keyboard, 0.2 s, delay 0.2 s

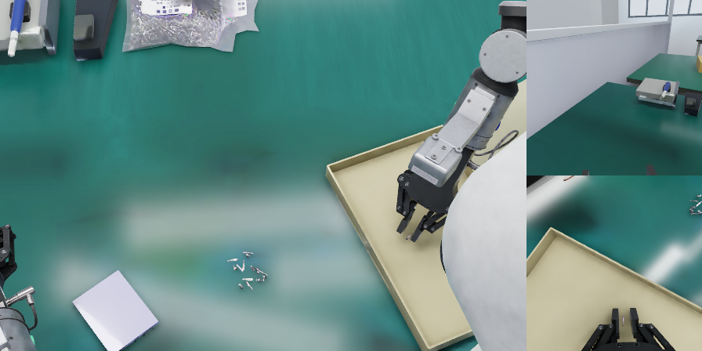R 194 830 455, -36 82 -45, -78 1 63, 13. L -341 719 373, -52 29 81, 84 1 54, 70. Camera 862, 0 84 54, 100 0 0

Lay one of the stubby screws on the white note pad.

R> a50 r1 s14 q2
